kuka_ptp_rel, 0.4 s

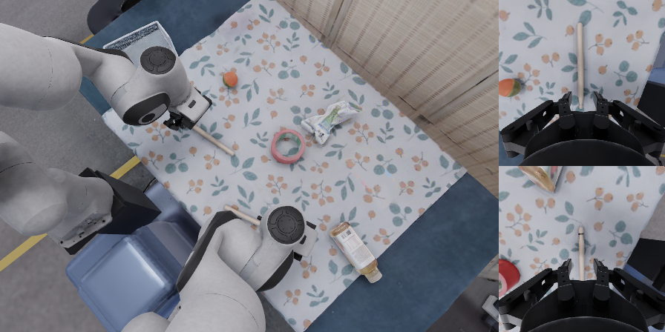R joints 7 -9 2 -169 0 160 35, 325 -203 89, 0 0 -100, -95 -31 0, 44. L joints 0 -1 -6 -159 -1 158 31, 381 208 89, 0 0 -100, -99 -14 0, 44. Camera 261 -172 1014, 15 15 -98, 71 -71 0

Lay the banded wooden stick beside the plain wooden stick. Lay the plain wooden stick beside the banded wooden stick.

R: PTP_REL {A1 0.34, A2 2.83, A3 -0.16, A4 -0.10, A5 0.93, A6 3.28, A7 -1.24}
R: GRIP(44.3)
L: PTP_REL {A1 0.06, A2 2.46, A3 0.04, A4 0.28, A5 0.77, A6 2.14, A7 -0.68}
L: GRIP(44.2)
